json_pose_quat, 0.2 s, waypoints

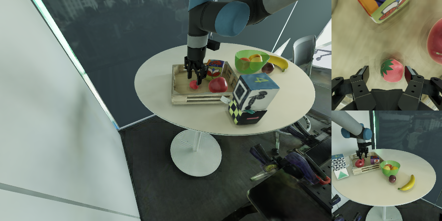R 644 192 47, 0 0 -100, -100 -6 0, 62. Camera 218 511 379, 66 -24 -72, -42 -90 -9
{"arm": {"position": [0.644, 0.192, 0.047], "rotation": [0.002, -0.728, 0.686, 0.001], "gripper": 0.062}}

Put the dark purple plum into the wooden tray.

{"arm": {"position": [0.644, 0.193, 0.063], "rotation": [-0.001, -0.729, 0.684, 0.000], "gripper": 0.063}}
